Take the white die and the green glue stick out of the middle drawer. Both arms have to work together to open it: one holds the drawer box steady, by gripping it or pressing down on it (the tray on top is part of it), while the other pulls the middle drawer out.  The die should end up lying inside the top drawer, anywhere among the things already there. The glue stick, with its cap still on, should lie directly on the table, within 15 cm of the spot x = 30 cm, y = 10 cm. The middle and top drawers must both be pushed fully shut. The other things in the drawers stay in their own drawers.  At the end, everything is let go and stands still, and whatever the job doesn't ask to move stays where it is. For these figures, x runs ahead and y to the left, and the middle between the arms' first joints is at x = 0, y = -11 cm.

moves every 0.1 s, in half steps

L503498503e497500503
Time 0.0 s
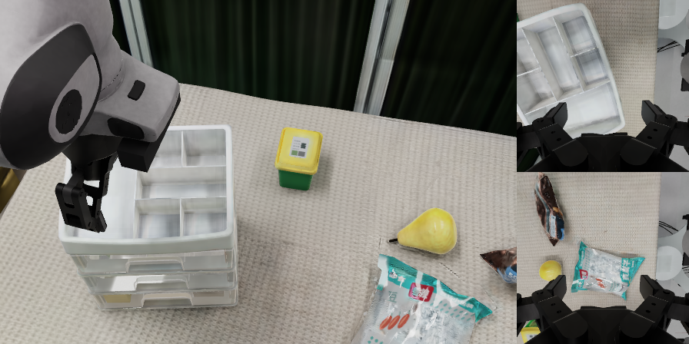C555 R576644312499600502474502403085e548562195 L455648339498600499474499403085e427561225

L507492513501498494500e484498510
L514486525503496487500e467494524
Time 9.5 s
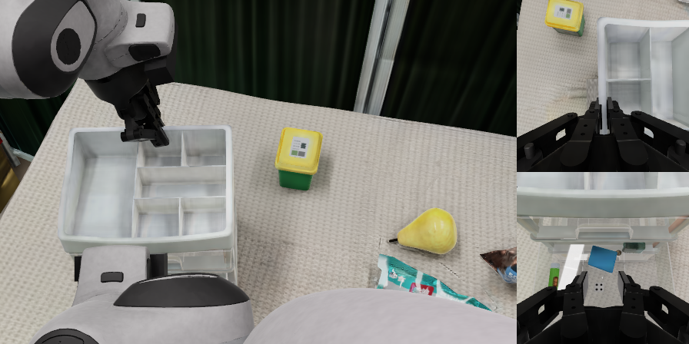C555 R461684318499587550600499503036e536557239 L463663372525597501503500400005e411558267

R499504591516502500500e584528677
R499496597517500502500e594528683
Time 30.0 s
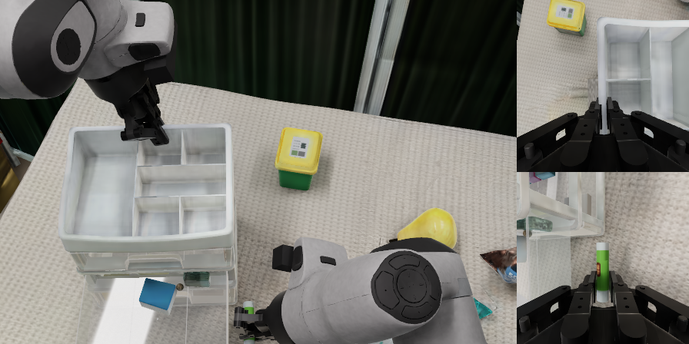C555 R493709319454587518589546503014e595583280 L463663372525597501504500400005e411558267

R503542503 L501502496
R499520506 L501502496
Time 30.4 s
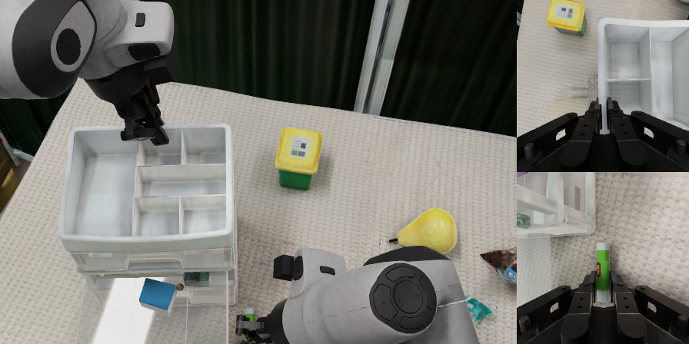C555 R493714319454587518589546503014e600591284 L463663372525597501504500400005e411558267

L501502496
R503498503 L501502496
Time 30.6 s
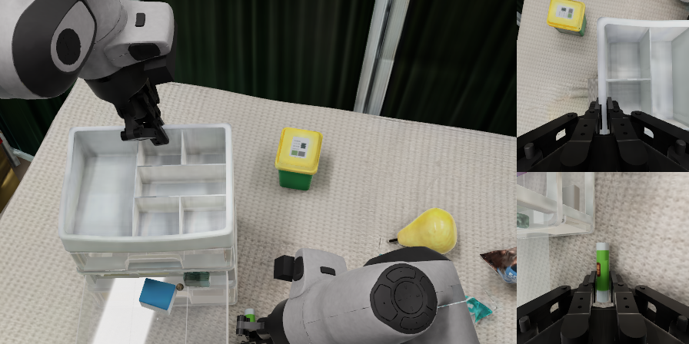C555 R494714319454587518589546503014e600591284 L463663372525597501504500400005e411558267

R500496502 L501502496
R499496502 L501502496
R499496502 L501502496
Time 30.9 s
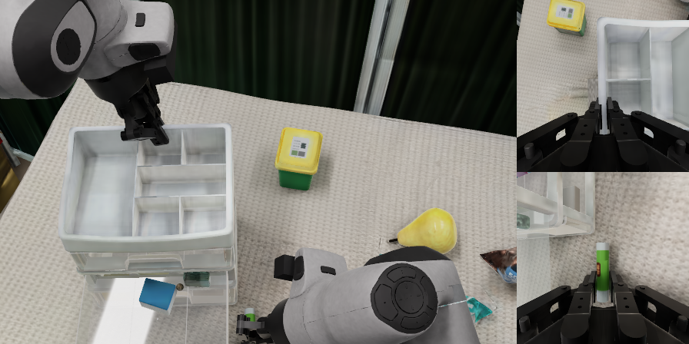C555 R494714319454587518589546503014e600591284 L463663372525597501504500400005e411558267

L501502496
L501502496
L501502496
L501502496
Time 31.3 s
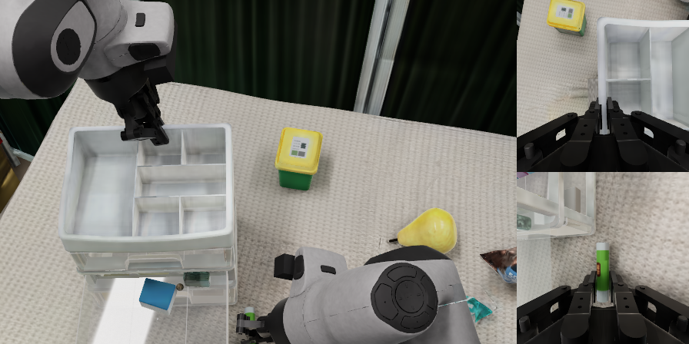C555 R494714319454587518589546503014e600591284 L463663372525597501504500400005e411558267

R500500500500500500514 L501502496
R500500500500500500513 L501502496
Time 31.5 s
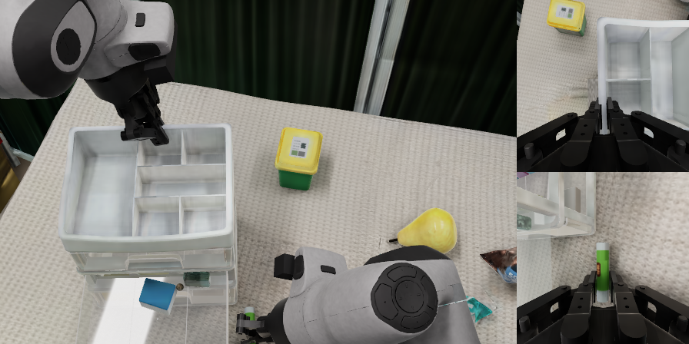C555 R494714319454587518589546503018e600590283 L463663372525597501504500400005e411558267

R509476496500500500513 L501502496
R519452491500500500505 L501502496
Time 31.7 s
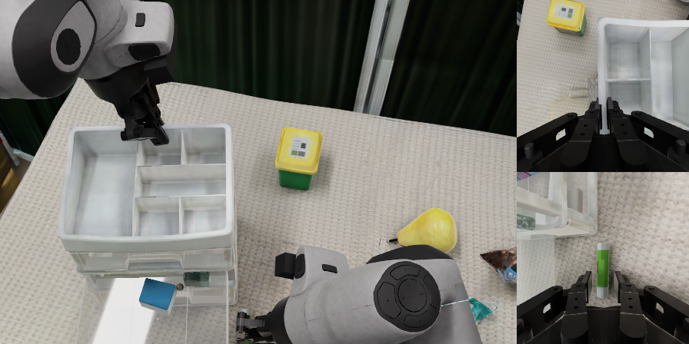C555 R494711319453587518588547503027e598587281 L463663372525597501504500400005e411558267

R523444466496500491500 L501502496
R517454442491498481500 L501502496
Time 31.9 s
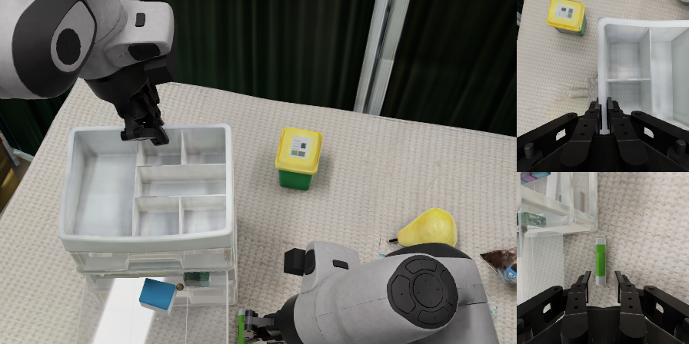C555 R497706315456588517590544502027e591576274 L463663372525597501504500400005e411558267

R505466410485494471500 L501502496
R504464398481494465500e521454398 L501502496
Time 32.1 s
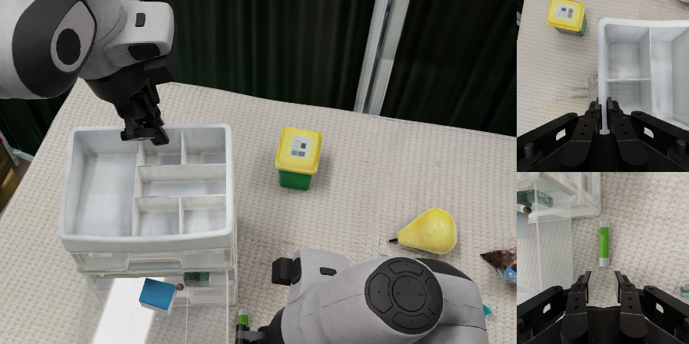C555 R496702309463592514593537502027e582567267 L463663372525597501504500400005e411558267

R509468383478492460500e591500416 L501502496
R508462372478490458500e602518436 L501502496
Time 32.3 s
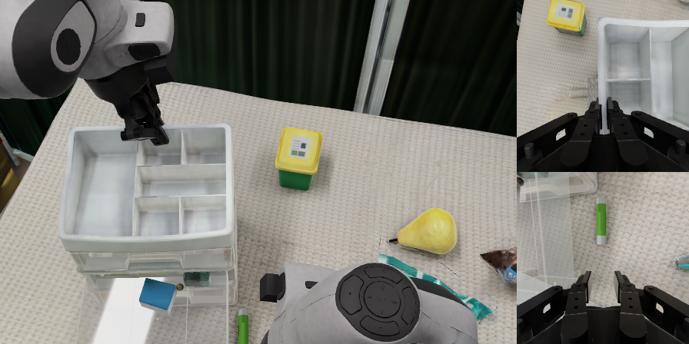C555 R496701300472596507596528502027e588567262 L463663372525597501504500400005e411558267

R469458407489494462500e524498470 L501502496
R435460444500496467500e449476502 L501502496
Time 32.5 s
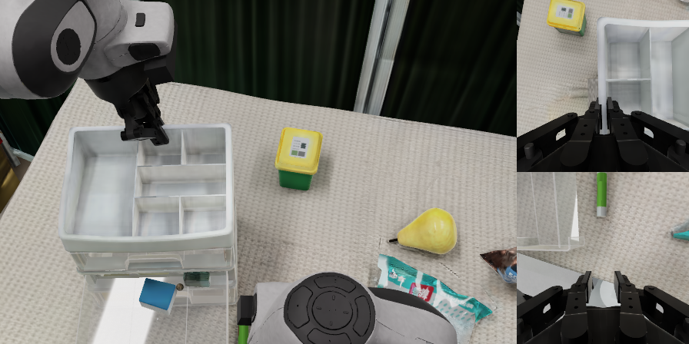C555 R493696291485599504599515504027e590567259 L463663372525597501504500400005e411558267

R406470488509500477500 L501502496
R409482514512502483500 L501502496
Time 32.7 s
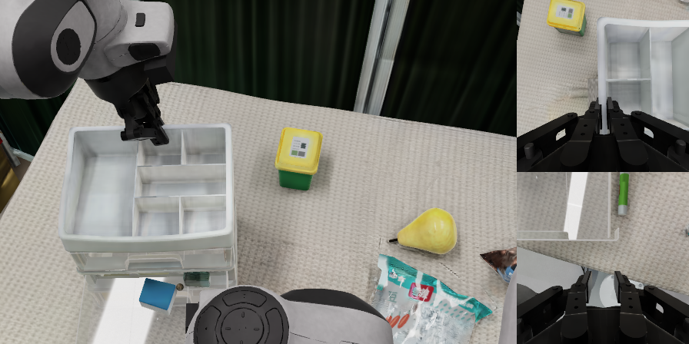C555 R483694291492599508600508504027e579563261 L463663372525597501504500400005e411558267

R417484514511502485500 L501502496
R418482511511502487500 L501502496
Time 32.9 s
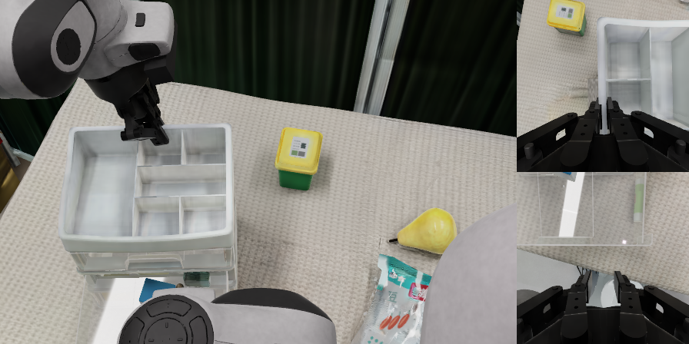C555 R474692292497599512600503504027e567560260 L463663372525597501504500400005e411558267

R450490531506502490500 L501502496
R478496546 L501502496
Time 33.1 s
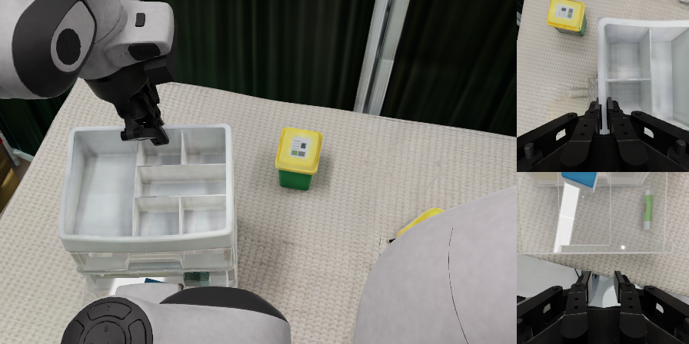C555 R469690295500599515600499503027e559559259 L463663372525597501504500400005e411558267

R493504563506500501500 L501502496
R488506571517498502500 L501502496
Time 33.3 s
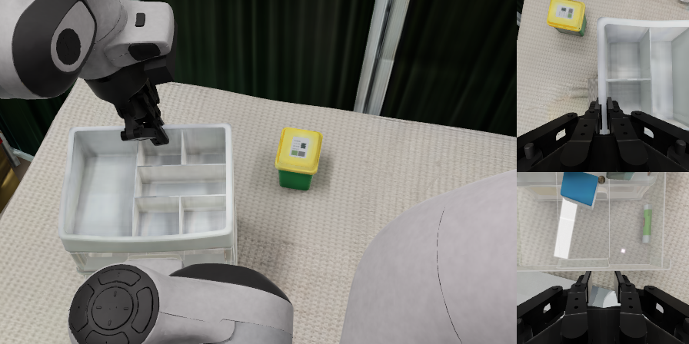C555 R469691302499598517600500503027e556559258 L463663372525597501504500400005e411558267

R481506573527498500500 L501502496
R485502547516500500500 L501502496
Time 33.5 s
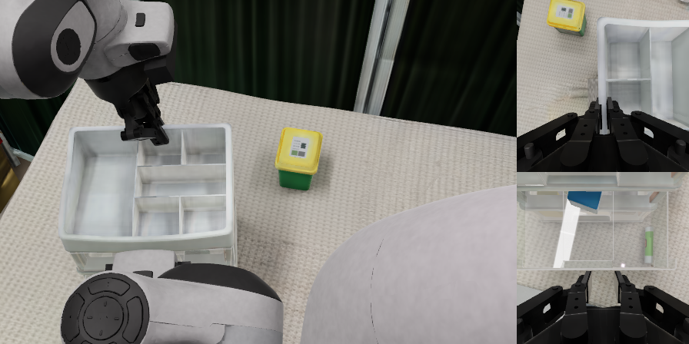C555 R467691309500596527600499504027e548558254 L463663372525597501504500400005e411558267

R486502551515500501500e483510523 L501502496
R495506538508500500500 L501502496
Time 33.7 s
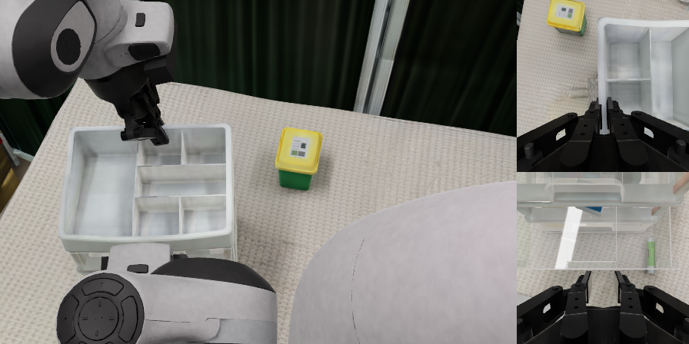C555 R466691313500595530600499504027e547558255 L463663372525597501504500400005e411558267

R487504559513500501500 L501502496
R480500569513500501500 L501502496
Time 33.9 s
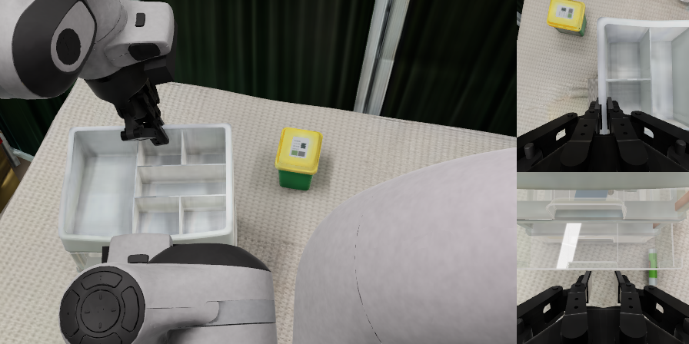C555 R465691319499594534600500504027e547560261 L463663372525597501504500400005e411558267

R476500580515500501500 L501502496
R481504566508500500500 L501502496
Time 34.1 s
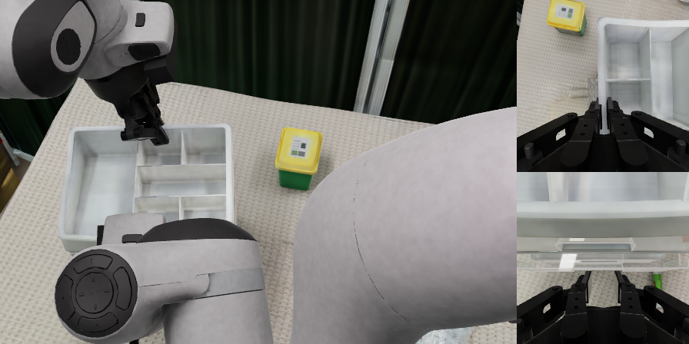C555 R463692327499592538600500503027e548563267 L463663372525597501504500400005e411558267

R489500542 L501502496
R494498526 L501502496
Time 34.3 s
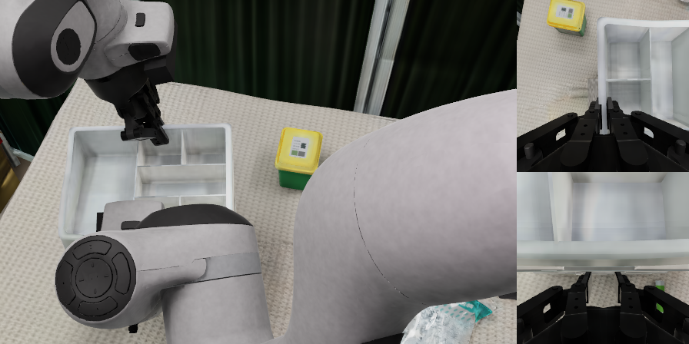C555 R462692330499592540600500503027e548564270 L463663372525597501504500400005e411558267

R497500513 L501502496
R499500513 L501502496
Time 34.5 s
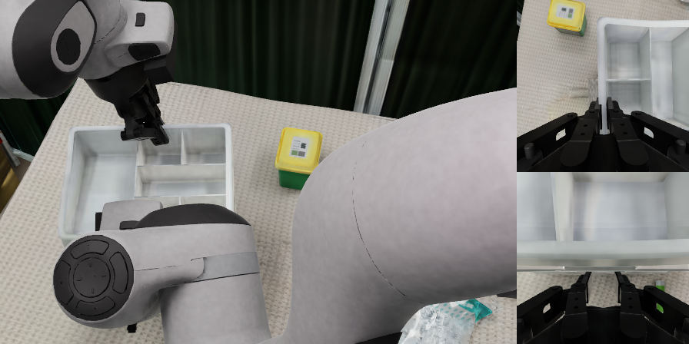C555 R462692330499592539600499503027e548564270 L463663372525597501504501400005e411558267

R499498502 L501502496500500498530
R498498490502500500500 L501502496500500498530
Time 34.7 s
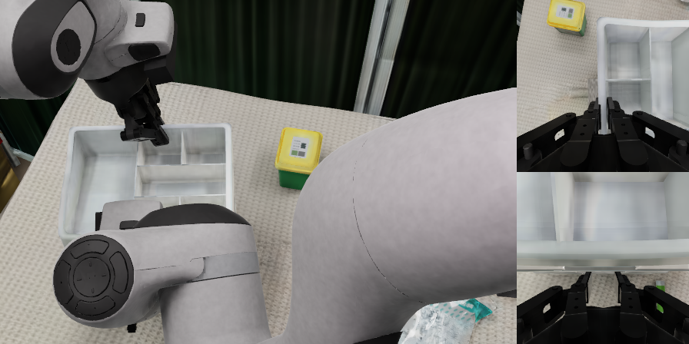C555 R462692330499592540600499503027e548564270 L463664372526597501504500400012e411558266

R498496474506500501500 L493472496500500500528
R498496459508500500500 L484434504502500500519
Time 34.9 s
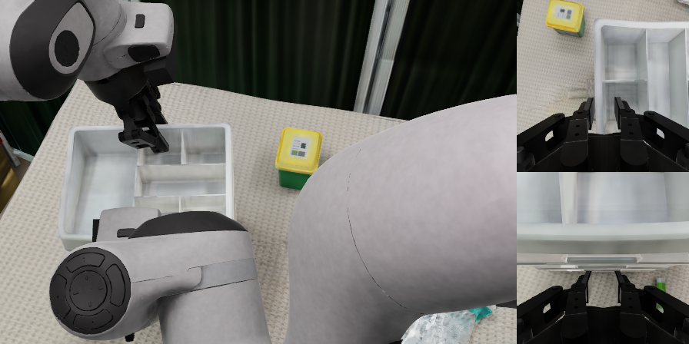C555 R462691327499591542600500503027e547563267 L463660371526597501503500400029e409558265

R501494454508500500500 L476416502500500500510
R500494459 L475426498
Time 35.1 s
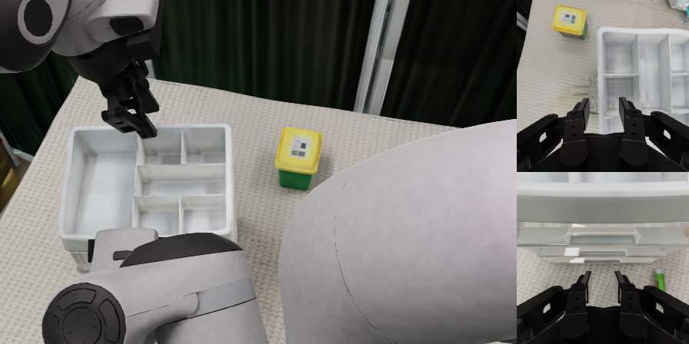C555 R461691323499590544600499503027e545561263 L460652371527596501503500400035e406559262

R500496467504500501500 L487462499
R500498473 L498486500
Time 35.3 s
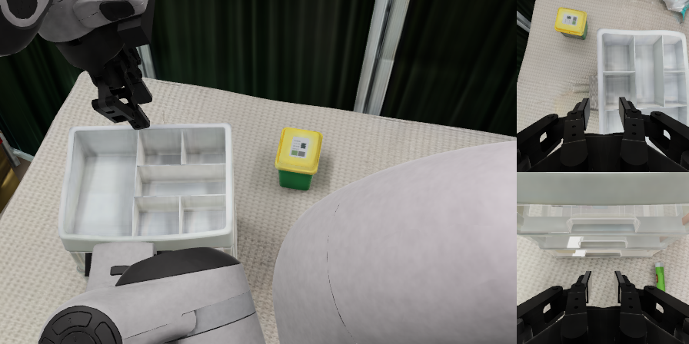C555 R461691319499589545600500503027e545560260 L459649371526596501503500400035e405560260

R499498488
hold
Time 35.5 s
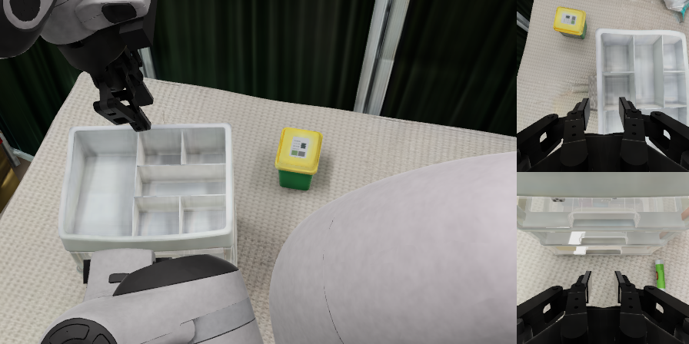C555 R461690318499589545600500503027e544560259 L459649371526597501503500400035e405560260

L499498504
L499498502
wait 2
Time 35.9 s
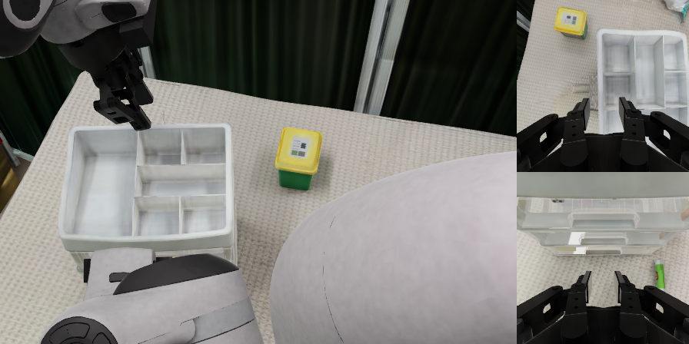C555 R461690318499589545600500503027e544560259 L459649371526597501503500400035e405560260

hold
hold
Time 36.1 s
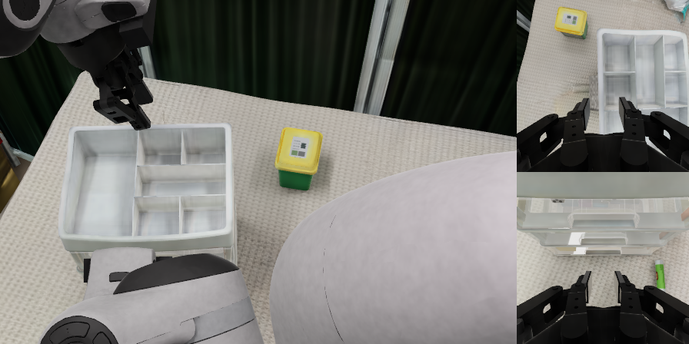C555 R461690318499589545600500503027e544560259 L459649371526597501503500400035e405560260

hold
hold
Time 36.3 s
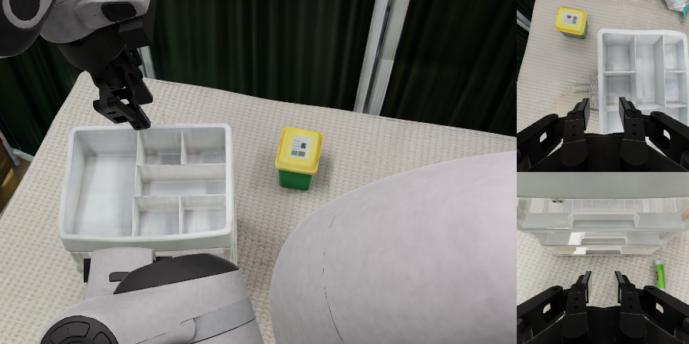C555 R461690318499589545600500503027e544560259 L459649371526597501503500400035e405560260

hold
hold
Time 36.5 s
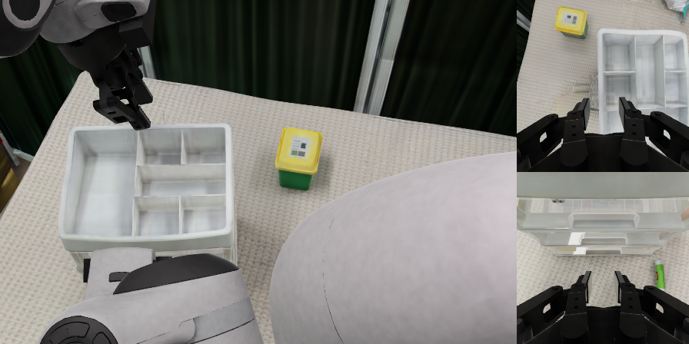C555 R461690318499589545600500503027e544560259 L459649371526597501503500400035e405560260

hold
hold
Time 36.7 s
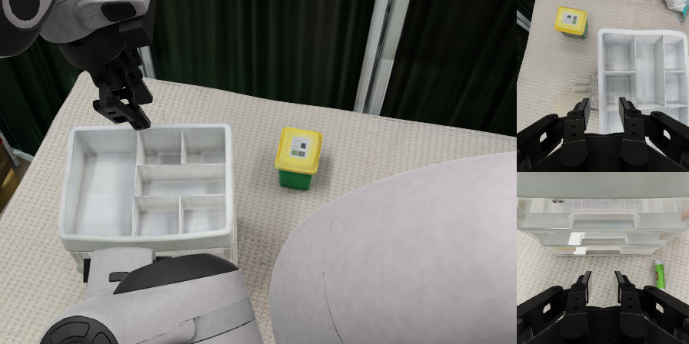C555 R461690318499589545600500503027e544560259 L459649371526597501503500400035e405560260

hold
hold
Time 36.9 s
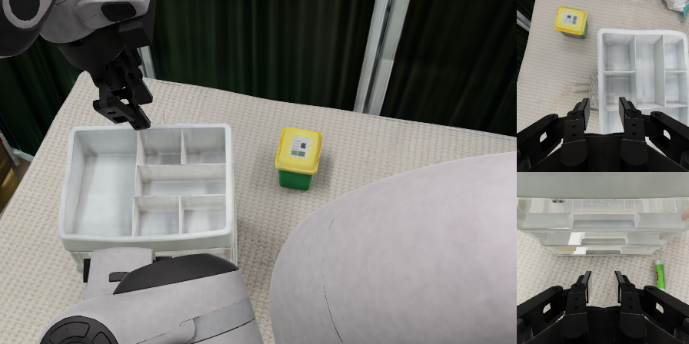C555 R461690318499589545600500503027e544560259 L459649371526597501503500400035e405560260

done
